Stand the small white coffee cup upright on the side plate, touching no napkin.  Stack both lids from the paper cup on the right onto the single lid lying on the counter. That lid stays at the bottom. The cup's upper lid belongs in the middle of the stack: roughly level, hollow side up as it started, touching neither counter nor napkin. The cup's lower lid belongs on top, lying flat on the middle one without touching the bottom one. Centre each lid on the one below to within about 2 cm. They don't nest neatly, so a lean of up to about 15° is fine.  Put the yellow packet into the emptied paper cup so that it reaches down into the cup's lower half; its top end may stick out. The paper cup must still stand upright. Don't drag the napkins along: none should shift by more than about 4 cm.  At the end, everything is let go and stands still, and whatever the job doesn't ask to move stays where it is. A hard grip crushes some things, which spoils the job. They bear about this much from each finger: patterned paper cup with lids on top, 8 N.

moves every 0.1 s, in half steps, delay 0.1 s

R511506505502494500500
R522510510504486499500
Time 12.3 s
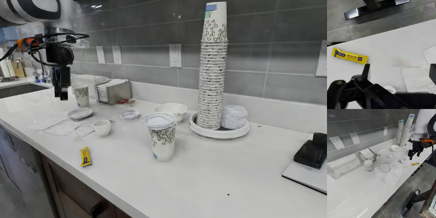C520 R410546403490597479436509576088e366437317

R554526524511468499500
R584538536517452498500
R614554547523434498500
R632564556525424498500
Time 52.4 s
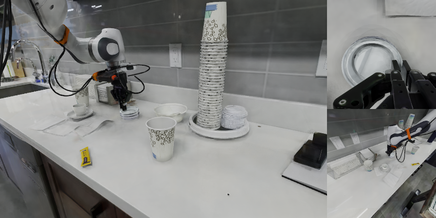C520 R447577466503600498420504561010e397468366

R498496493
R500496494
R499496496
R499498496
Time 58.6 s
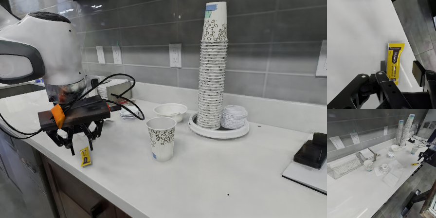C520 R437574371491598519411500455044e367437307

R504528501
R504528501498504501500
R504526501
R504526501
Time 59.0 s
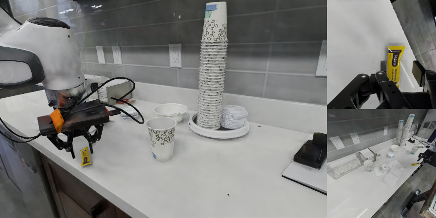C520 R437577371491598519410500456044e368437308

R504528501
R506526501498502501500
R506528501
R504528501
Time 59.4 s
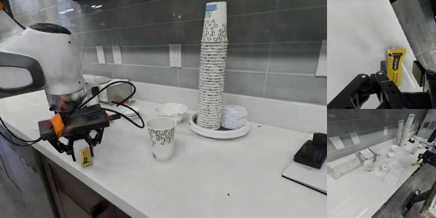C520 R437580371491598519409500458044e370437310

R504526501
R504526501
R504524501
R506524501
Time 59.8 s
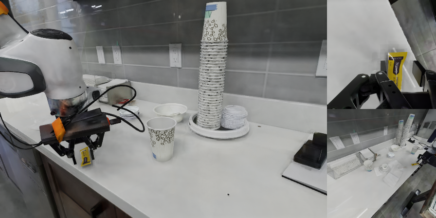C520 R437582371491598519409500458044e372437312

R506522501
R505522503
R505522503
R505522503
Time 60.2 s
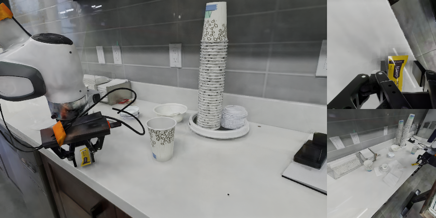C520 R437584371491598519409500458044e374438314

R505522503
R505518503
R500500500500500500500
hold
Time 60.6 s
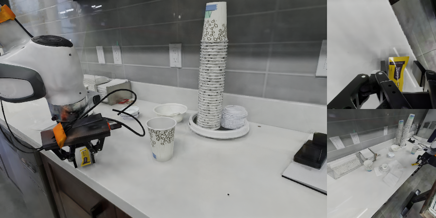C520 R437585371491598520409500458045e374438314

hold
hold
R500500500500500500460
R500500500500500500460
R500500500500500500460
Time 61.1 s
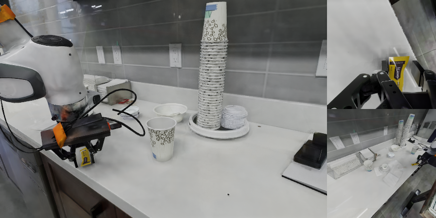C520 R437585371491598520409501458036e374438314

R498504500500500500469
R499498498500500500478
R499498498500500500478
R499498498500500500478
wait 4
R500482500
R500464500
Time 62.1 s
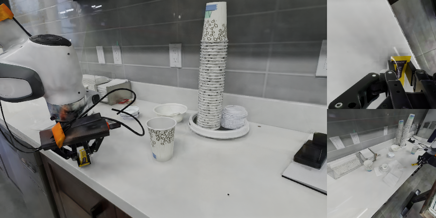C520 R437584371492598520409501458022e373438313

R511422499492498498490
R517384498486500497490
R548350500467498483490
R576332501449496473490
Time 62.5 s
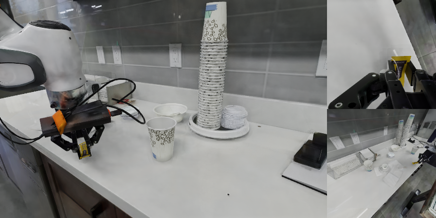C520 R440573371495599515411502454022e367437308

R599330500435496463490
R613338502429496462490
R631358502424496458490
R647374504420498457490
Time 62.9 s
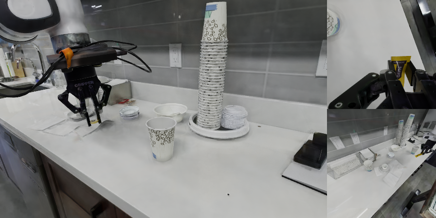C520 R451550371514598489415506448022e359437307

R670404512418498457490
R687428520418498457490
R693462526424498458490
R691488530429500462490
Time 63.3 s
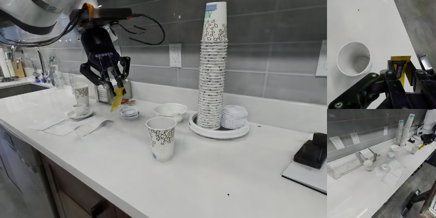C520 R473531370539580454420504440022e369438318

R656506529448504470490
R621514526463506476490
R575508521479506484490
R543498517488508489490
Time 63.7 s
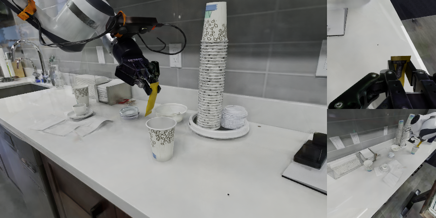C520 R494532372550559437423498436022e387443330

R521490514494508492490
R512486509496508493490
R508490508496506493490
R509494506498506493490
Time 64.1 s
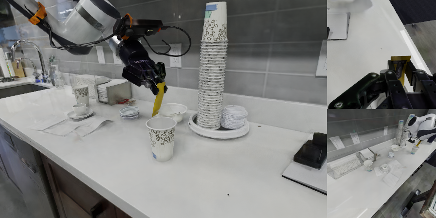C520 R497532373551556435422498437022e390445333

R507500506497506495490
R507504506
R505504503
R504504501
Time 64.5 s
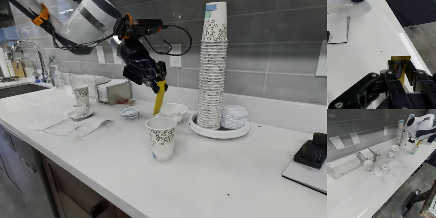C520 R497531374551554433421499439022e392445334

hold
hold
R499496498
R499496498
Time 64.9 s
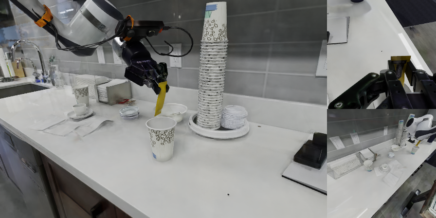C520 R498532374550554433420499439022e393446335

R499496498
R497498497
R497498497
R497498497
R497498497
R497498497
R497498497
R497498497
R497500497
R497502497
R497502497
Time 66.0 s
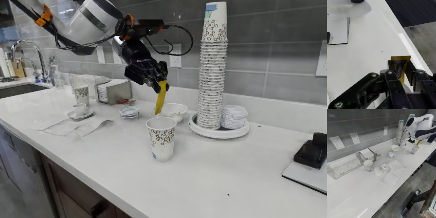C520 R498531374551554433420499439022e393446335

hold
hold
hold
hold
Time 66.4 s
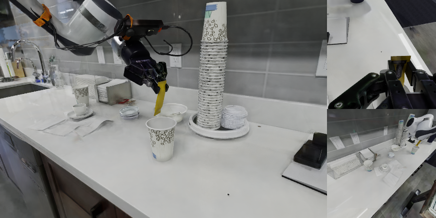C520 R497531374551554433420499439022e392446335

hold
R502518500
R500534500
R502576500
R503614505
R508630508
R514630510
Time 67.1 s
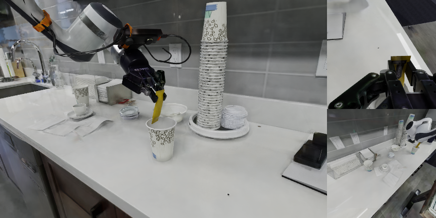C520 R496539372550554432421497439022e394447336

R516608510505498497490
R518586511505500495490
R518554511505500495490
R516532510505500495490
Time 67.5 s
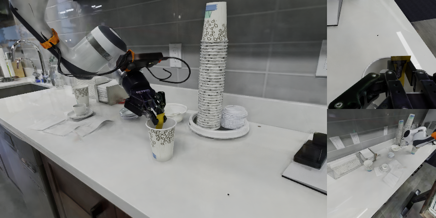C520 R495554372549554432421496439022e399451339

R516518510505498495490
R518512511505498495490
R516512510505500495490
R516512508505500495490
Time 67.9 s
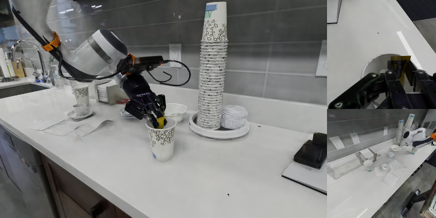C520 R496556373550555433421497439022e401451340

R513510507
R511508507
R504506507
R502502507
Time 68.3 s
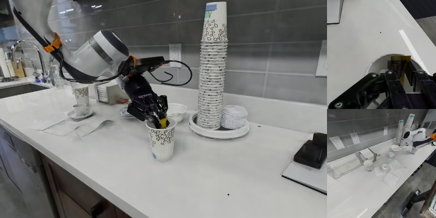C520 R497557373550555434421499439022e401452340

R500500506
R501498504
hold
hold
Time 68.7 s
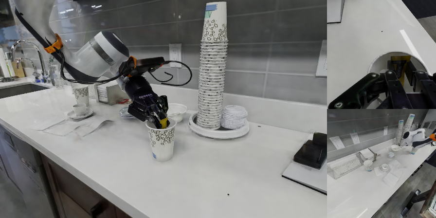C520 R497558374551555434421500439022e401452341

hold
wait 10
R499498498498500500514
R499500498498500500514
R498500500500500500514
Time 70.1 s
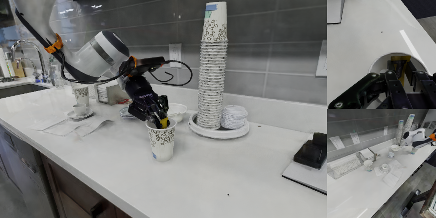C520 R498557374551555433421500439026e401452341

R498500500500500500507
hold
hold
hold
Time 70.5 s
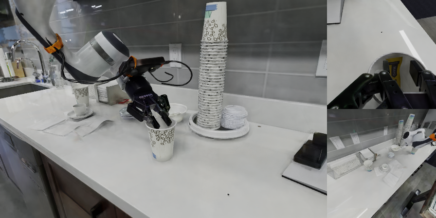C520 R498557373551555433421499439036e401452341

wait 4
R500488500
R500478500
R497450503501500502505
R494422509505500505505
R482404520517498515525
R472400530529498526521
R470416528529498526526
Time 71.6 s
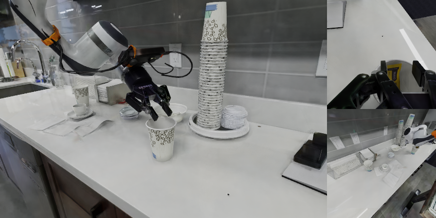C520 R497549375549558435420500440048e398450339

R480436524528496521517
R490468514519496515507
R498492510514496510500
R500506508508496508500
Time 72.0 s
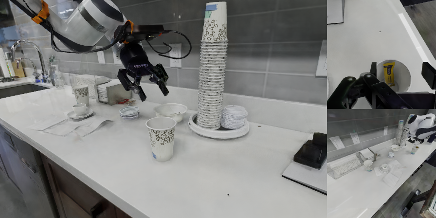C520 R493538378544567440420499440070e392445334

R502512507509496506500
R502510507507496506500
R502510507507496506500
R501508504505496505500
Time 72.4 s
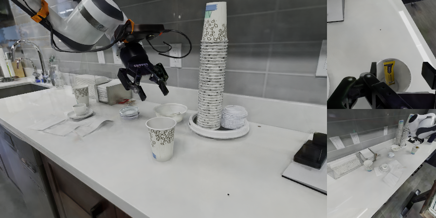C520 R493538378543569442420499440070e391445333

R500504502
hold
hold
hold
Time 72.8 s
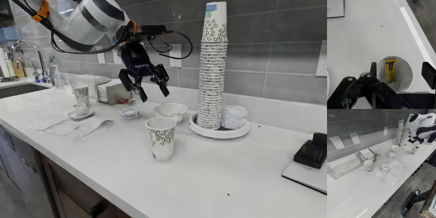C520 R494539379543571444421499439070e392445333

hold
hold
hold
hold
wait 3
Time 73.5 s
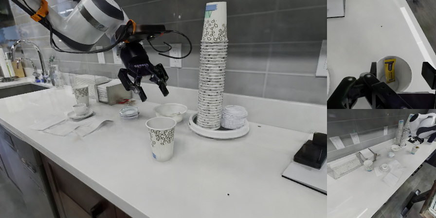C520 R493539379543571444421499439070e391445333

hold
hold
hold
hold
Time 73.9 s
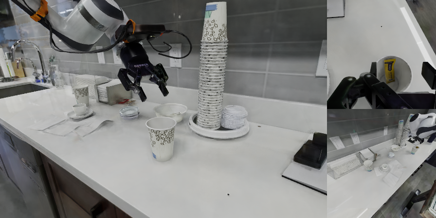C520 R493539379543571444421499439070e391445333

hold
hold
hold
hold
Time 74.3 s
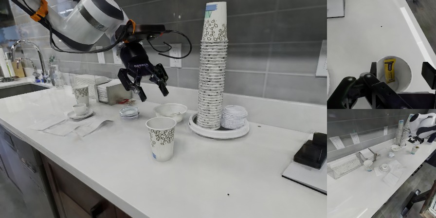C520 R493539379543571444421499439070e391445333

hold
hold
hold
hold
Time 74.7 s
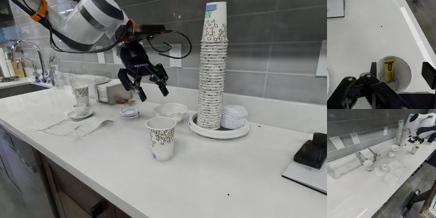C520 R493539379543571444421499439070e391445333

done
